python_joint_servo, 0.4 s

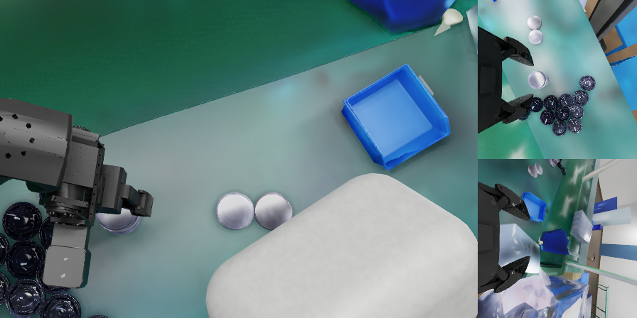R joints 33 -7 -61 -139 -1 42 78, 259 -455 216, 75 28 -60, 37 -93 1, 92. L joints -102 52 -126 -116 -33 -44 -55, 288 201 102, -9 4 -100, 42 91 0, 75. Camera 143 50 1091, 15 -5 -99, -32 -95 0
right.servo_j([0.573, -0.124, -1.062, -2.423, -0.016, 0.732, 1.363])
right.gripper.move(0.092)
left.servo_j([-1.782, 0.899, -2.194, -2.017, -0.569, -0.760, -0.955])
left.gripper.move(0.075)

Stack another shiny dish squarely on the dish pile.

left.servo_j([-1.723, 0.861, -2.162, -2.025, -0.514, -0.615, -0.974])
